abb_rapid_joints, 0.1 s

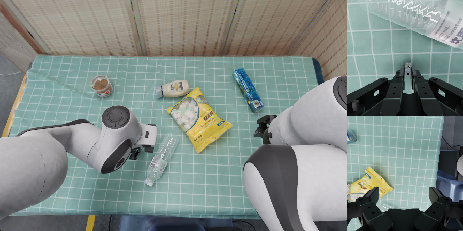R joints -1 -41 1 -154 1 113 46, 330 -248 310, 1 0 -100, -100 2 -1, 85. L joints 19 15 -33 -147 22 159 19, 425 117 44, 0 -1 -100, -99 12 0, 11. Camera 224 -23 860, 37 0 -93, -5 -100 -2
T_ROB_R: MoveAbsJ [-0.9,-41.5,0.9,-154.0,0.7,113.2,45.7], vmax, fine, tool0;
T_ROB_R: g_MoveTo 85.0;
T_ROB_L: MoveAbsJ [19.2,15.5,-32.6,-146.9,21.9,158.8,19.3], vmax, fine, tool0;
T_ROB_L: g_MoveTo 10.6;

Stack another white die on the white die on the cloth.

T_ROB_L: MoveAbsJ [18.9,15.1,-32.6,-147.1,22.1,158.6,18.9], vmax, fine, tool0;
T_ROB_L: g_MoveTo 0.5;
